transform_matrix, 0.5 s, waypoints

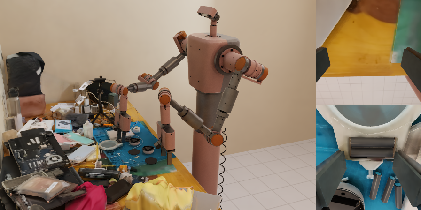R 549 -36 33, 11 2 -99, 18 -98 0, 51. L 442 414 125, -3 1 -100, -4 -100 -1, 78. Camera 947 1674 881, -32 -88 -34, -94 34 0
right matrix: 0.977 0.182 0.110 0.549 0.180 -0.983 0.025 -0.036 0.113 -0.004 -0.994 0.033; gripper: 0.051
left matrix: 0.999 -0.037 -0.034 0.442 -0.037 -0.999 0.009 0.414 -0.034 -0.008 -0.999 0.125; gripper: 0.078

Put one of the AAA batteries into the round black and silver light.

right matrix: 0.977 0.184 0.109 0.548 0.182 -0.983 0.031 -0.034 0.113 -0.010 -0.994 0.033; gripper: 0.038
left matrix: 0.999 -0.039 -0.032 0.443 -0.039 -0.999 0.009 0.416 -0.033 -0.007 -0.999 0.127
